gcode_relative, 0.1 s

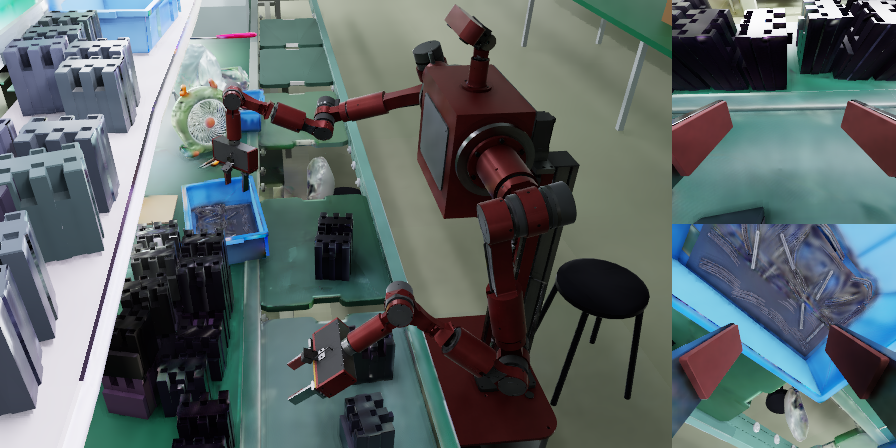R 622 -418 165, 4 4 -100, 75 -66 1, 70. L 469 420 144, 78 -1 -63, -2 -100 -1, 91. Camera 473 1313 1171, -9 -82 -56, -99 10 0

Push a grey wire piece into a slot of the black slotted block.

T1 G91 G1 X0.0 Y0.0 Z0.0 A0.0 B0.0 C0.0 S65.0
